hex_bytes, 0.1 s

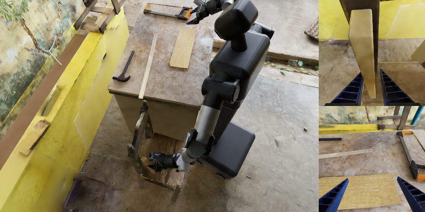R 168 1003 1234, -79 57 24, 28 -1 96, 103. L -121 1428 355, -82 56 11, 19 9 98, 34. Camera 1204, -3 88 48, 100 4 0

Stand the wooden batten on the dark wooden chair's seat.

8008008008008008000007EE805821800800800FFF
